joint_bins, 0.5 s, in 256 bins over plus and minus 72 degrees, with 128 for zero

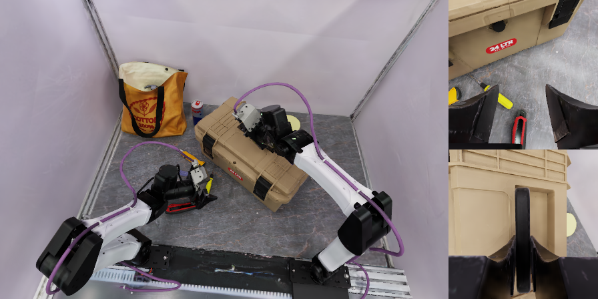R joints 35 95 87 -31 4 -28, 391 -52 247, 66 42 -62, 73 -57 38, 17. L joints -26 62 18 21 35 13, 228 88 126, 43 -85 -32, -89 -45 2, 68. Camera -144 30 953, 55 3 -84, 9 -100 3

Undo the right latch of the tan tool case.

134 131 133 123 146 141 10 128 128 128 128 128 128 210
